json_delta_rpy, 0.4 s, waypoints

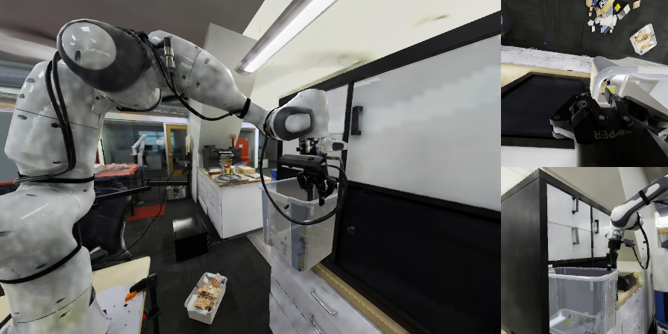R 670 -145 334, 20 2 -98, -9 100 1, 39. Camera 228 -465 523, 49 86 -15, 87 -49 1

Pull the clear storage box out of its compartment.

{"arm": {"position": {"x": 2.3, "y": -1.5, "z": -12.2}, "rotation": {"roll": -0.4, "pitch": -0.9, "yaw": 0.1}, "grip": 0.42}}
